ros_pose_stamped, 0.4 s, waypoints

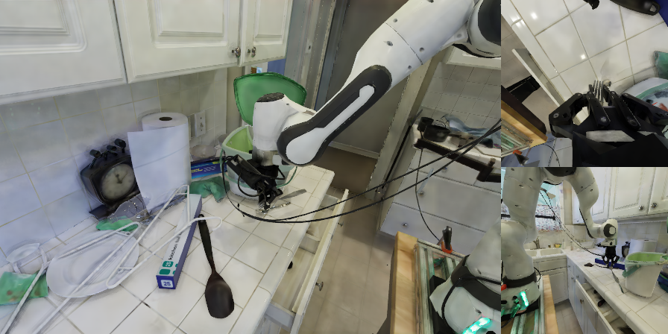R 552 -12 96, -3 -6 -100, 90 -44 0, 26. Camera 313 559 586, 40 -77 -50, -86 -50 7
pose: {position: {x: 0.5518, y: -0.0123, z: 0.0961}, orientation: {x: 0.848, y: 0.529, z: -0.027, w: 0.019}}
gripper: {position: 0.0262}

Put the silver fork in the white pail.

pose: {position: {x: 0.5349, y: -0.0472, z: 0.2515}, orientation: {x: 0.707, y: 0.696, z: -0.087, w: 0.085}}
gripper: {position: 0.0000}
